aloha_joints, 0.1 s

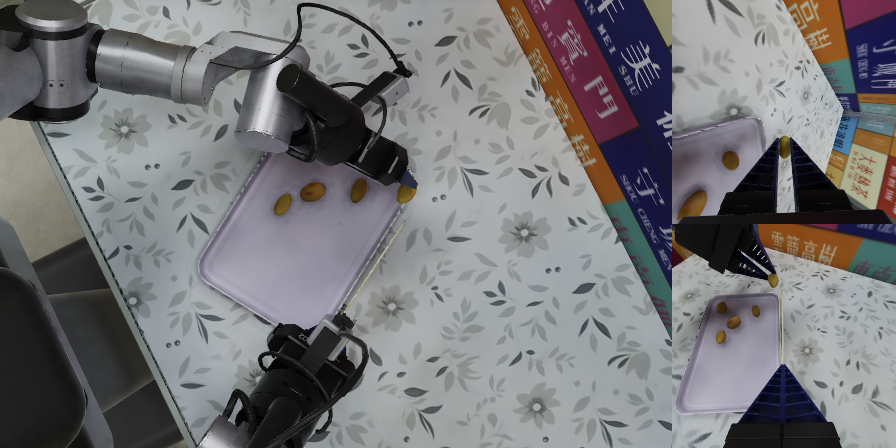R joints 9 -29 17 -136 -22 63 -90, 332 -138 102, 63 36 -69, 49 -87 0, 2. L joints -42 25 -33 -81 49 51 22, 503 -10 91, 47 -52 -71, 36 -62 70, 17. Camera 352 -67 1307, 3 4 -100, 89 -45 1
[-0.736, 0.442, -0.576, -1.407, 0.848, 0.886, 0.384, 0.17, 0.157, -0.499, 0.297, -2.369, -0.379, 1.098, -1.572, 0.02]

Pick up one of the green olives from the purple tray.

[-0.772, 0.417, -0.573, -1.369, 0.849, 0.885, 0.383, 0.13, 0.157, -0.499, 0.297, -2.369, -0.378, 1.098, -1.572, 0.00]
